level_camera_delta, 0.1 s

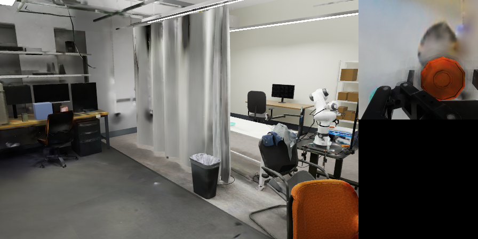R 2068 814 3242, -11 97 -20, -88 0 48, 81. Camera 967, 0 22 98, 100 0 0

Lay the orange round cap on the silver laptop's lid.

R501468500499500500499
